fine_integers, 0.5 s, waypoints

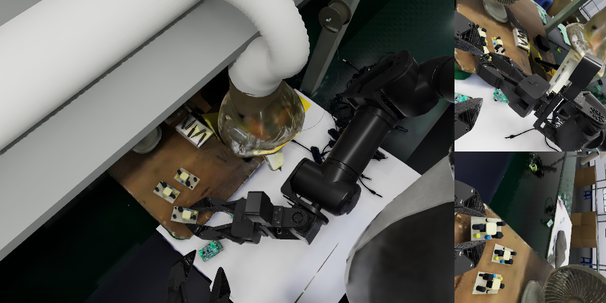R 358 167 114, 77 51 -40, 54 -84 -4, 33. L 258 214 184, 44 -75 -50, -86 -19 -47, 61. Camera 191 226 855, 27 -29 -92, -73 -69 0
35820,16650,11395,-22870,-6317,-14857,3291,25768,21381,18365,17604,-18291,14234,6113

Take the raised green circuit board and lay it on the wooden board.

36795,17183,9510,-23164,-6675,-15122,0,25896,23261,15735,22906,-14199,10571,6668
